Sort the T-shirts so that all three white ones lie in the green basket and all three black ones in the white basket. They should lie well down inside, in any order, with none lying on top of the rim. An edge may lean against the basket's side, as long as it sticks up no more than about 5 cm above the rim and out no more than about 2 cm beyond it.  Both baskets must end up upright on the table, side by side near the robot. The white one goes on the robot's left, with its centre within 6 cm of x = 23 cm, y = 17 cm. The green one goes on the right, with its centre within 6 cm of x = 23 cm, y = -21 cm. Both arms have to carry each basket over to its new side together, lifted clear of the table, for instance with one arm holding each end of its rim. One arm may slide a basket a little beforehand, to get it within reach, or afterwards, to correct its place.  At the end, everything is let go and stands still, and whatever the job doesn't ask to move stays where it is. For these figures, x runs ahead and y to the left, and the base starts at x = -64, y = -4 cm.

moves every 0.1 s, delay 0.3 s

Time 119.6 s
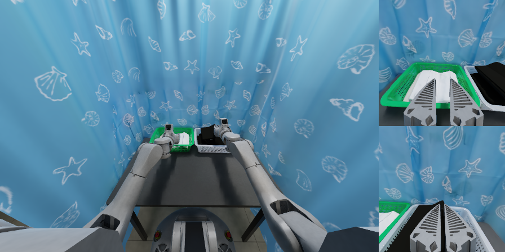C531 R555609439499528596600493503009e563596274 L472616417501543590600493502043e433595267 E500530

R530528499498501499492
R531527499498501499492
R530526498498501499492
R530526498
R528525498498500500492
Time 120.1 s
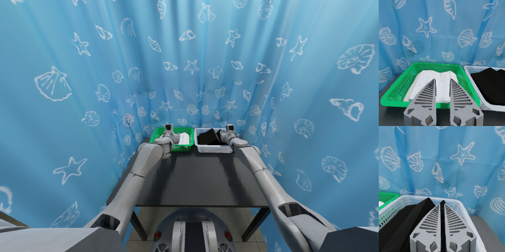C531 R568622439500531595600491503009e569597273 L472616417501543590600493502043e433595267 E500530

R519517498
R509508499499501500520
R503502499500500500520
R502500499500500500518
hold
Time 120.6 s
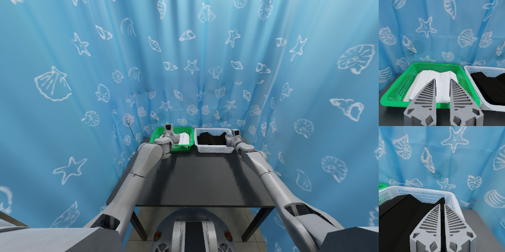C531 R579632439501534594599489503010e573596273 L472616417501543590600493502043e433595267 E500530

hold
hold
hold
R498479496501500502518
R495458492502500503518
